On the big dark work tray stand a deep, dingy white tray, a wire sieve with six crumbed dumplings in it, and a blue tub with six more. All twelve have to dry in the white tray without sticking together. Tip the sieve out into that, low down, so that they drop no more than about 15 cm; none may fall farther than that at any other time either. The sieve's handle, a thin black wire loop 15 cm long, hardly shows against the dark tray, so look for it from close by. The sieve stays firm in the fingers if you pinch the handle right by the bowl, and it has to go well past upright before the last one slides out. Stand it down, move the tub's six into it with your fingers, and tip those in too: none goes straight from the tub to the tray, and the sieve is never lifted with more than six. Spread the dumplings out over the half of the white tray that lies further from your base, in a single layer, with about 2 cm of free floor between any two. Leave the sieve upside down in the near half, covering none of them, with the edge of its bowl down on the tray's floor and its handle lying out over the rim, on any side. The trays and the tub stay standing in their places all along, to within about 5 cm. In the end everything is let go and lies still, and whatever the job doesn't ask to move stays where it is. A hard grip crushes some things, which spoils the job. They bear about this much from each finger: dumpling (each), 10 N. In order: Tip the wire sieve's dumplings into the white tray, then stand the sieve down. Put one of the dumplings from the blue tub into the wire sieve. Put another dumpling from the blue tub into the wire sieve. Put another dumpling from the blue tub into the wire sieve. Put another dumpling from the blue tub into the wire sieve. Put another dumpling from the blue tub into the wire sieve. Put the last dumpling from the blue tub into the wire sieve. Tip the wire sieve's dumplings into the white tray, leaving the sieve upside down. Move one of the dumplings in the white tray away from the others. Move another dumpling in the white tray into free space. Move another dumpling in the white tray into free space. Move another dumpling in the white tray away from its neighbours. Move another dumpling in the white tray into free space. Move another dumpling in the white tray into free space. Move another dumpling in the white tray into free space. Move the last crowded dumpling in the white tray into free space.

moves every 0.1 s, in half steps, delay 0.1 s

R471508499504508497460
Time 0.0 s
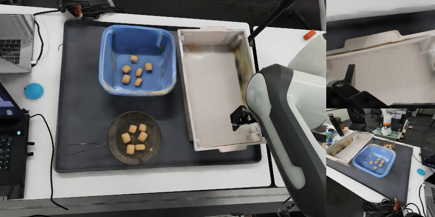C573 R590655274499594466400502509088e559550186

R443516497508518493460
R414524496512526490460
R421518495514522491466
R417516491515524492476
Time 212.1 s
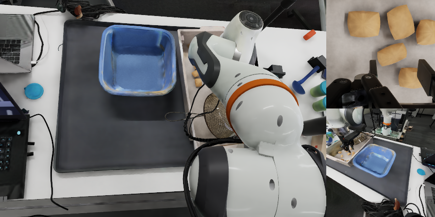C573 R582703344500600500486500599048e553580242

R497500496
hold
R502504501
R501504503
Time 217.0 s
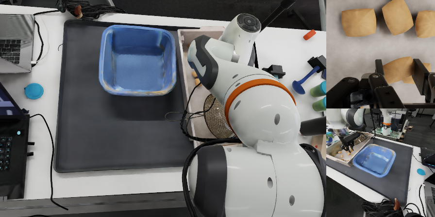C573 R584705343505600501500499600036e552581243

R511508454496528487500
R509518466498520490500
R508520477500512491500
R509514487501506494500
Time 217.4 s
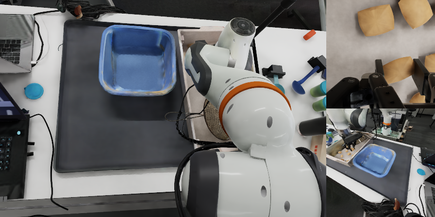C573 R585706337510599497513501599036e549579241

R508512493501504494500
R508514497501502494500
R507518499501502494500
R507518499501502494500
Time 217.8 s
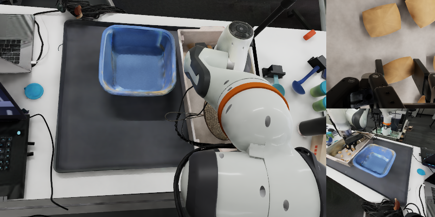C573 R586708336511599497516501599036e549579241

R507520499501502494500
R507518499501502494500
R506512501
R505508503
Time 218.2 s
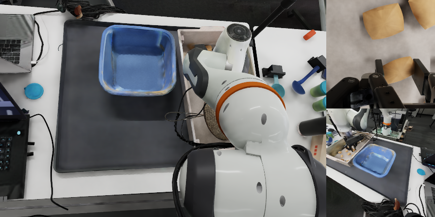C573 R586710335511599497517501599036e549580242

R505504503
R505502503
R505502503
R504504502
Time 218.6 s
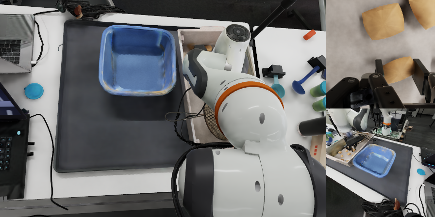C573 R586711335512599497517501598036e548580242

R502504501
hold
hold
hold
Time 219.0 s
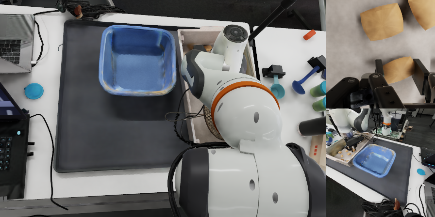C573 R586711336514599497517501598036e547581242

hold
hold
hold
hold
R500498500500500500513
